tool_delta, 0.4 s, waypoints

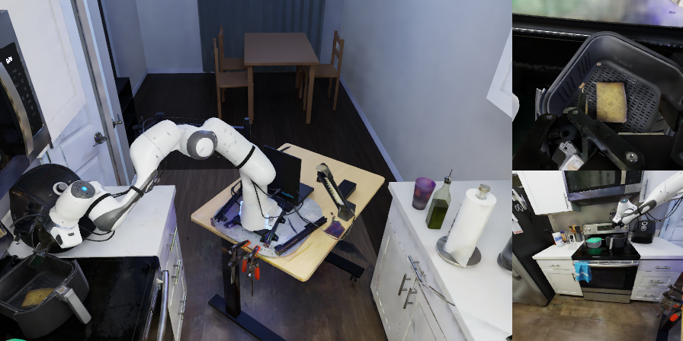R -731 945 881, -65 76 -9, -13 1 99, 80. Camera 1160, 0 56 83, 100 0 0

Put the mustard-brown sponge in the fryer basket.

R481511481498494501499
